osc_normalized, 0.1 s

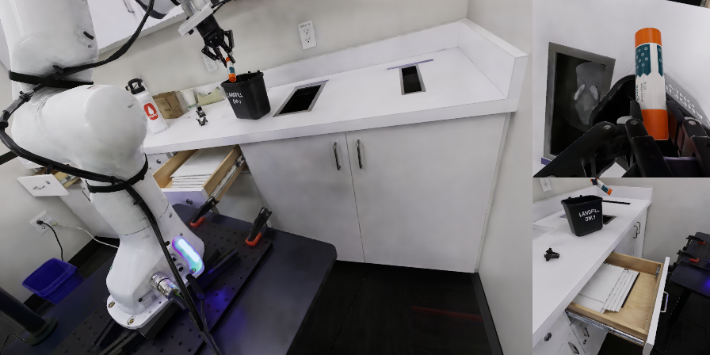R 636 224 246, 8 -23 -97, -37 90 -24, 27. Camera -150 -498 356, 62 59 -51, 52 -80 -29

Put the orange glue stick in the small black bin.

[0.044, 0.003, 0.010, 0.005, -0.015, -0.009, 1.00]
